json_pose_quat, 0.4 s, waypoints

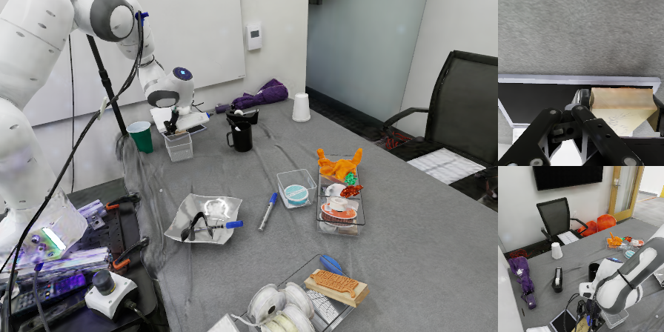R 446 475 36, -8 48 -88, -99 -17 0, 51. Camera 252 -727 635, 33 75 -57, 89 -44 -7
{"arm": {"position": [0.446, 0.475, 0.036], "rotation": [0.159, -0.739, 0.626, 0.192], "gripper": 0.051}}

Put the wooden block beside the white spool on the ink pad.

{"arm": {"position": [0.447, 0.473, 0.023], "rotation": [0.156, -0.741, 0.625, 0.189], "gripper": 0.011}}
